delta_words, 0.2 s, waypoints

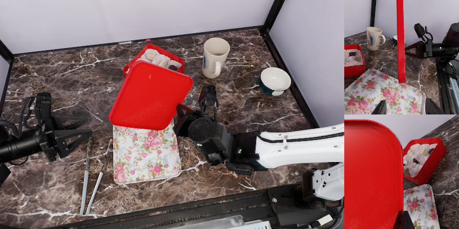R 24 543 320, -44 29 85, 77 62 18, 2. L -211 479 230, 90 17 41, 44 -29 -85, 47. Camera 716, 0 88 48, 100 0 0

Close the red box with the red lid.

R left 1 down 1 tipaway 0 close 2 L right 14 down 5 away 9 tipaway 0 close 1
